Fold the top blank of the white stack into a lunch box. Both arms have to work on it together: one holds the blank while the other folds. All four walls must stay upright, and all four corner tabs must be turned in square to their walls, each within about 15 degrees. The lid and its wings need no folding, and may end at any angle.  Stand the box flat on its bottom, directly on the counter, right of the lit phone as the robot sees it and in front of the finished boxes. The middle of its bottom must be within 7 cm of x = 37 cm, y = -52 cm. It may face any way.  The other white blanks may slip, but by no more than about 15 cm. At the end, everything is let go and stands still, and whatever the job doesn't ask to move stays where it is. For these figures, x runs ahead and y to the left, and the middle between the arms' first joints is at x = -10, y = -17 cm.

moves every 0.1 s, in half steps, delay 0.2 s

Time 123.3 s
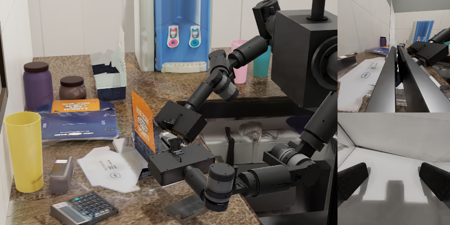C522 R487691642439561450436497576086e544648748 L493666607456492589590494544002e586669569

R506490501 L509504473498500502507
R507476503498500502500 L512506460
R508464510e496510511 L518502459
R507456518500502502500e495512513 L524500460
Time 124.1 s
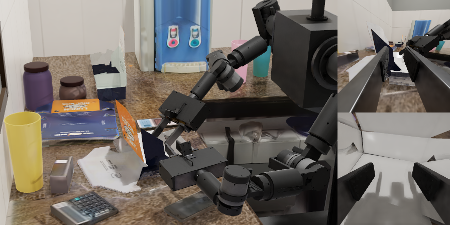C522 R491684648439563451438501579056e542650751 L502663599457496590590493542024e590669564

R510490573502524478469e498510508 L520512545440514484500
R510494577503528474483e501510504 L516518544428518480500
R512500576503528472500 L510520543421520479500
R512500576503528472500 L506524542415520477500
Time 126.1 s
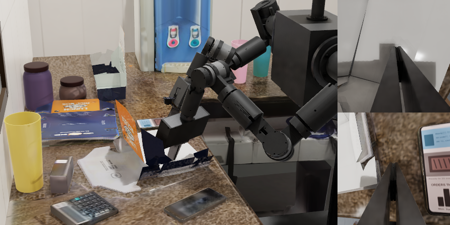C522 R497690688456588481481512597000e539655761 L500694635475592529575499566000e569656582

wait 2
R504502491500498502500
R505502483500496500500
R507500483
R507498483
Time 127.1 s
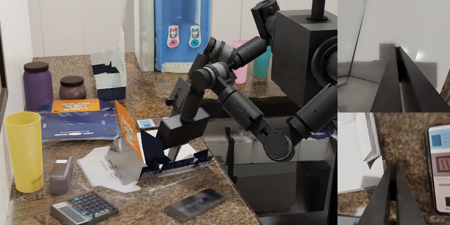C522 R498689684456587480480512597000e540654758 L500694635475592529576500565000e569656581

R527486477504490503500
R535494476507482505500
R538504483511478508500
R539510489513474509500
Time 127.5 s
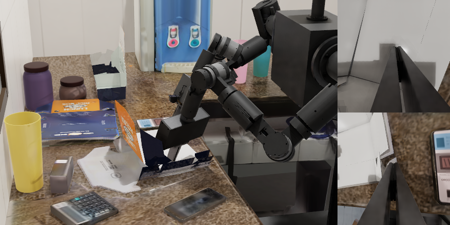C522 R502685679455587479475510596000e541651754 L500694635475592529576500565000e569656581

R533514486509480506500
R526514481506486503500
R505498487503492505500
R487482491499498506500
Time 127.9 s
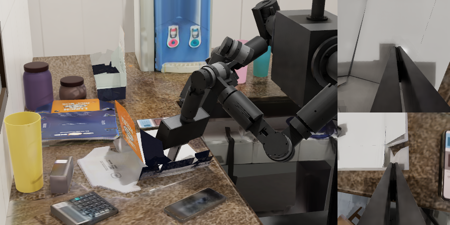C522 R509687676454586479460501592000e542651752 L500694635475592529576500565000e569656581

R476468489496500509500
R466460487493500513500
R455464481491500517500
R443470477492500521500
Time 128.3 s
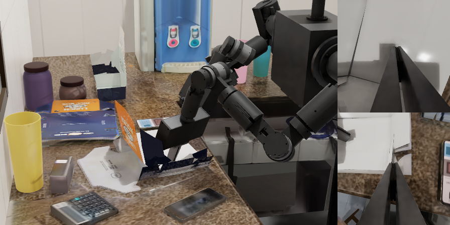C522 R507683673450583477458500591000e542649751 L500694635475592529576500565000e569656581

R443478477492500519500
R445484477491500517500
R447494480493500517500e506516501
R449502480493500517500e510520500
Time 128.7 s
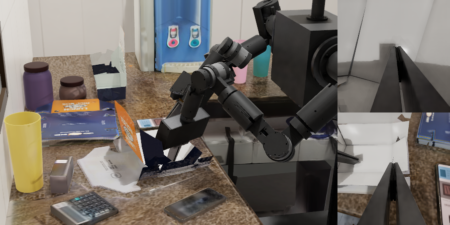C522 R496677668439574471457500590000e541648752 L500694635475592529576500565000e569656581

R461510482494500511500
R468512486497500506500
R478510490
R487508495
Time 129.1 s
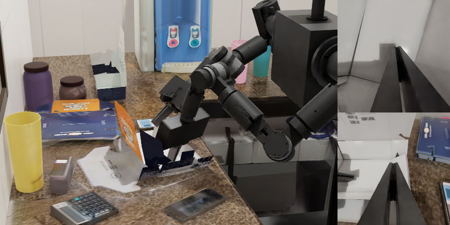C522 R486677664432566468457500590000e542650752 L500694635475592529576500565000e569656581

R496504497
hold
hold
hold
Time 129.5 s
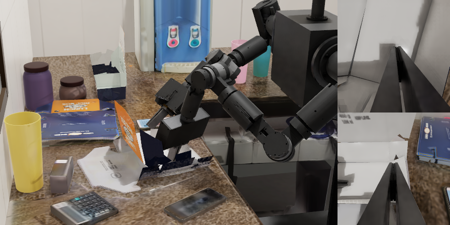C522 R483679663431565468458500591000e542650752 L500694635475592529576500565000e569656581

hold
R504496501 L506476501500496500500
R508490502 L514454501500494500500
R520492502502500498500 L515438497500490502500
R530496502503500496500 L514430490500488500500
R532500502 L512430470502480502540
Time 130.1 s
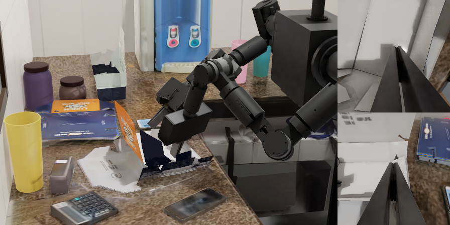C522 R484678663431565468458500591000e542650752 L502689635474593528573500568000e568655581

R532504502501500496500 L507430452503470505540
R520508500 L499436443505460507531
R508510500 L491440439506454511512
R502506500 L480452447507448518500
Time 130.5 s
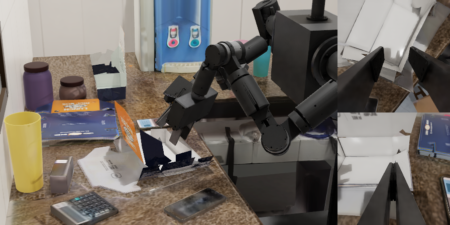C522 R490678664433567469458500591000e543650751 L505674628468591524559499581044e567650579

L470460455508440522500
L464468463509436526500
L460474464509434528500
L461484470506448523500
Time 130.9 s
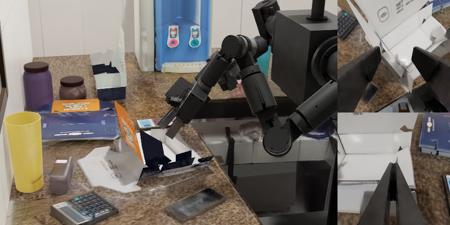C522 R492679663434568469457500590000e543651751 L499663616447584511518499598051e568651578

Re507508497 L462492474503464517500
Re507508495 L463512483502484509479
L465528491502498502479
L470534496500500500493
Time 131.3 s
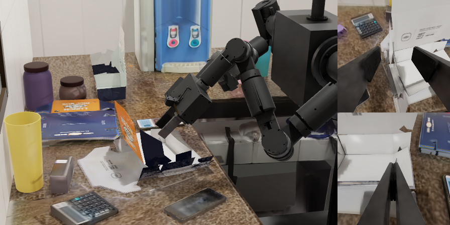C522 R491679663433568469457500590000e543652750 L491660610434574493484495599044e568654581

L476534499
L486520499500500500482
L494508499500500500482
L496502499500500500481
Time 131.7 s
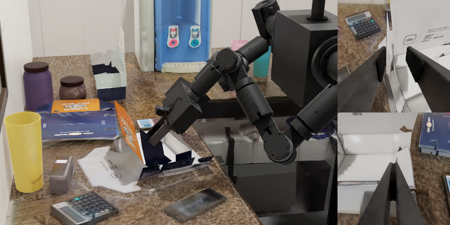C522 R491679663433568469457500591000e544652750 L485667609433574493484494598024e570657580

L498500500500500500485
hold
hold
hold
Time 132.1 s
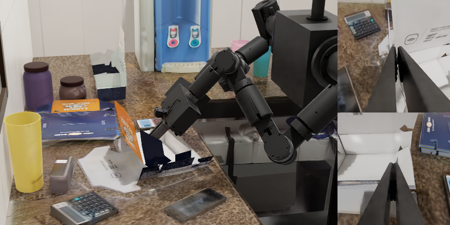C522 R491679663433568469457500591000e544652750 L484667609433574493484494598002e570657580

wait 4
L493506497503500494498
L483510493504500489498
L476516489508500481498
L470522488510500478498
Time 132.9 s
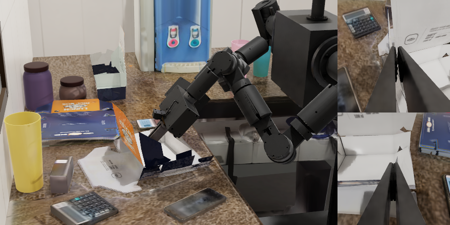C522 R491679663433568469457500590000e544652750 L483669608436577494483494598002e569656581

L472524488512500478498
L474526489513500476498
L479524492510500480498
L485522493507500483498
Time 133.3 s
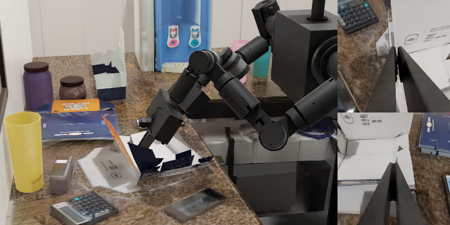C522 R491679663433568469457500591000e544652750 L477675605450587500482489598002e565648582

L491518496507500487498
L493512497506500491499
R491488506498498500500 L498502500500500498498
R479476512494498501500 L502494502
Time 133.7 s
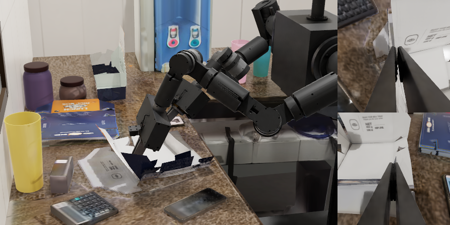C522 R491679663433568469457500591000e543652751 L474679604460592505480486597002e562640584

R454482518490498500500 L504492501497500506499
R433494520488498500500 L506486501496500509499
R417504521486500499500 L508486502496500509499
R404512520486500499500 L507484503496500509498
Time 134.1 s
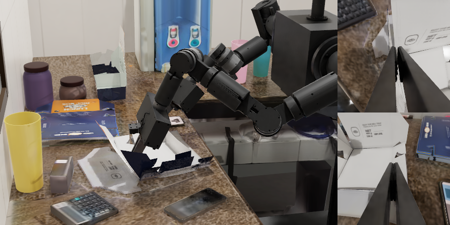C522 R485676666434566463455505589000e541652755 L474677605458591505481486597002e563641584

R409516515486500499500 L506488501497500507499
R421518509488500500500 L504492501497498506499
R439524498490498498500 L502496500
R453528489492498498500
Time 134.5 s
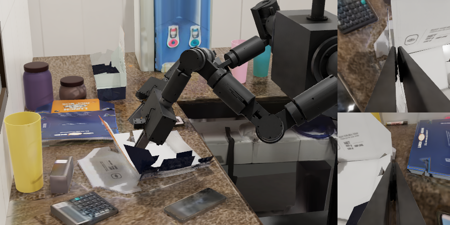C522 R465678669434562457455514588000e537653762 L476674605452588502482488598002e564644583

R466524487494498499500
R474522485494498499500
R487512491
hold
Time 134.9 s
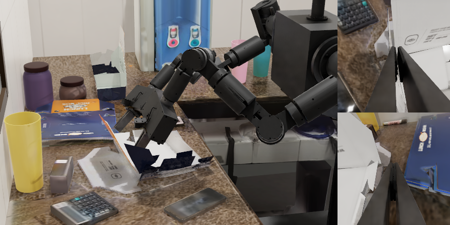C522 R455684668435560453455520587000e537653762 L476674605452587502482488598002e564645583

hold
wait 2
R507496487
R513494474
R518486471
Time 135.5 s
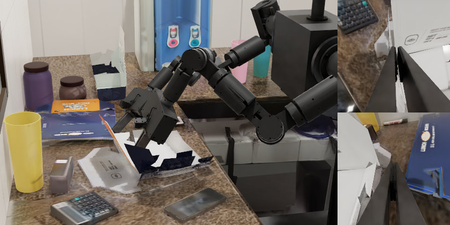C522 R454685667436560452454521587000e538653761 L476674605452587502481488598002e564645583

R517480473
R519478475
R520478479
R521482488
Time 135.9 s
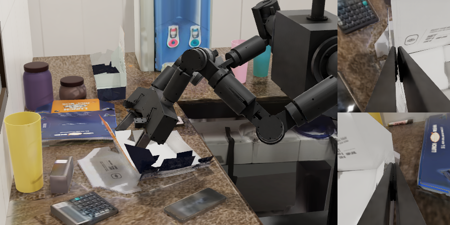C522 R458682661436560452454521586000e539651757 L476674605452588502481488598002e564645583

R523486494
R545490509508490502500 L498502500
R563492522513482505500 L498504500501502496499
R563502502515476505500 L496510497503502493499
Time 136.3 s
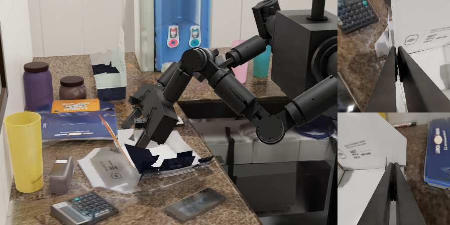C522 R464677658436560451452519586000e539650756 L476674605452587502481488598002e564645583

R565508472516468503500 L494512497503500493499
R558522454516470499500 L494514499503500493499e495492513
R554536443519474498500 L494514499503500493499
R541546455521474498500 L494512499503500494499
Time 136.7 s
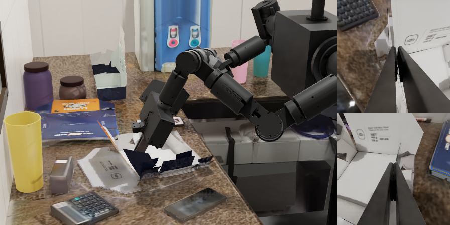C522 R478679656445565447436508576000e538651759 L475677604457590503481487597002e563643584

R528550473519474496500 L496508499503500494499
R517542487513484494500 L498504500
R509534496507494493500
R504524499503498496500
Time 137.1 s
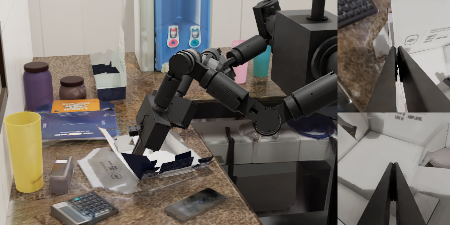C522 R485689648457574448422499563000e541647751 L474679604460592505480486597002e562640586

R500516500
R500508500
hold
hold
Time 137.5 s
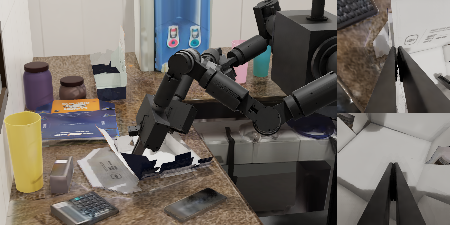C522 R486692647459575448421500561000e541647750 L474679604460592505481486597002e562640586

hold
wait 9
R500504500 L506494503496500509499
R500506502 L511486504492500519499
R502506502 L517482505489500524499
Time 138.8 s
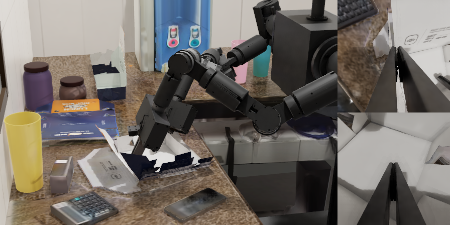C522 R486692647459575448421500561000e542647750 L474678604459591504481487597001e563641585

R502504500 L521476508486498528499
L522474510490498522499
R502504500 L524472511493500517499
R502504502e493490503 L524474511496502511499
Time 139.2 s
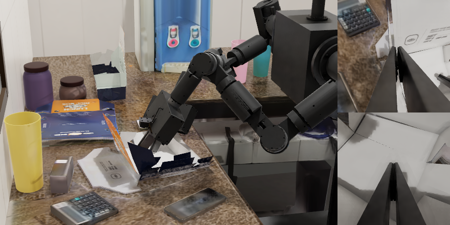C522 R486692647459574448421500561000e541647750 L478673606443582497483492598001e567652583

Re493488503 L525476509499502506499
L523478508501512504499
L523482507503524507499
R502504500 L526488503506542511499
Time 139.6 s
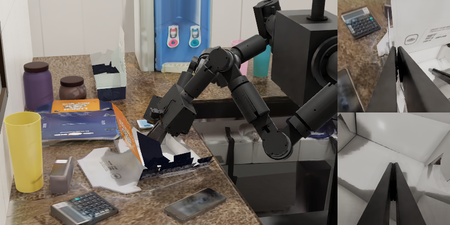C522 R486692647459574447421500561000e541645750 L483667608437577497487493599001e569656580

L526492501508556512499
R502502500 L521496496510568512499
R502502502 L518498491510576514499
R502504502 L514500492510576512499
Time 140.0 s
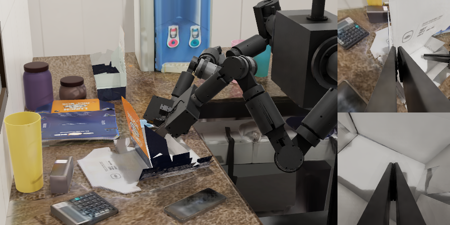C522 R486692647459574447421500562000e541645750 L489664609435572524525490596001e576659570

R502504502 L507500493508578512499
R502504500 L505496495508570510499
R502504500 L503496496507562507499
R502504502 L500496498505544505499
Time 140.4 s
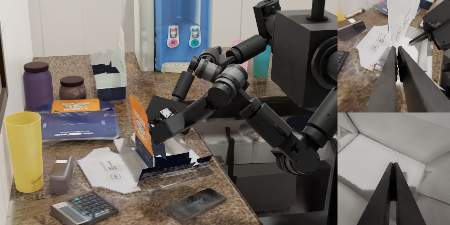C522 R486692647459574447421500561000e541645750 L491664608455563563576490565001e580654560

R502502502 L500494500504530503499
L500498500500516500499
R502504502 L500496500
R502504500
